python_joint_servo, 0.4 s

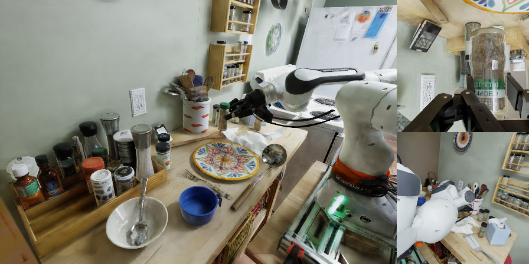R joints 63 -80 -102 -159 -37 158 -69, 450 55 171, 42 80 -43, -89 46 0, 40. Camera 19 661 460, 62 -64 -45, -70 -71 5
arm.servo_j([1.097, -1.390, -1.772, -2.767, -0.653, 2.753, -1.198])
arm.gripper.move(0.040)

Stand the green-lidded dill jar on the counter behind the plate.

arm.servo_j([1.046, -1.372, -1.819, -2.881, -0.668, 2.805, -1.240])
arm.gripper.move(0.000)
